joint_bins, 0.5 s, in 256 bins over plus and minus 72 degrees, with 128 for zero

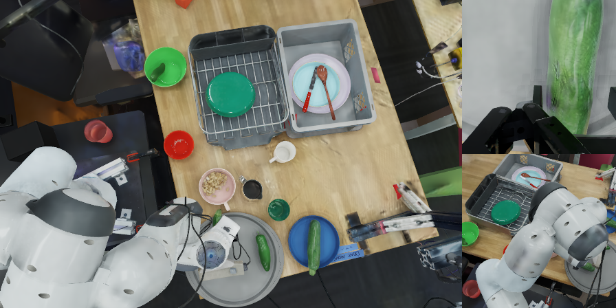R joints -37 28 6 -146 -16 175 -105, 377 -200 30, 0 1 -100, -100 4 0, 63. Camera 442 -86 1114, 3 15 -99, 98 -18 0

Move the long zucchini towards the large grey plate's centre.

127 128 129 128 126 128 130 1
